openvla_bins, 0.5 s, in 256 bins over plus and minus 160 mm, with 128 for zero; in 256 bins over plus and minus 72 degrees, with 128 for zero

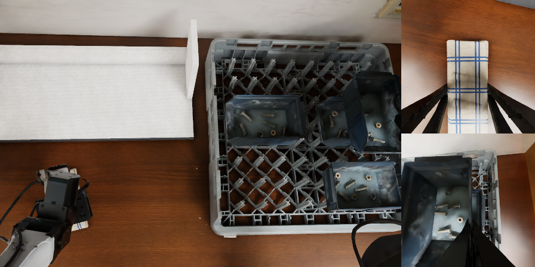R 438 -31 838, -18 -24 95, 98 5 20, 3. L -315 162 908, -22 -8 97, 95 -24 19, 62. Camera 953, 10 -32 -94

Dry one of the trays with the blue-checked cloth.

67 129 98 133 124 117 0 144 115 94 144 135 158 127
